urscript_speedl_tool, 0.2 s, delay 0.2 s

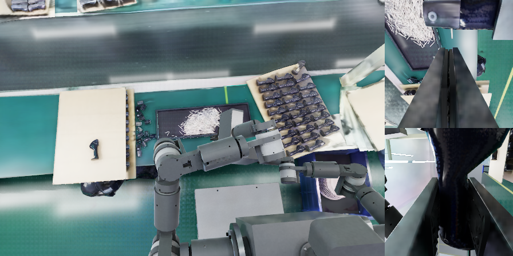R 96 947 162, -98 -19 6, -19 98 0, 17. L 86 896 210, -35 93 10, -10 7 -99, 0. Camera 1139, 0 96 27, 100 0 0

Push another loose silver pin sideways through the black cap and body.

speedl(in_tool([0.000, 0.000, 0.000, 0.00, 0.00, 0.00]), a=5) # right
rq_move(255) # right
speedl(in_tool([-0.014, 0.003, 0.018, 0.00, 0.00, 0.00]), a=5) # left
rq_move(255) # left
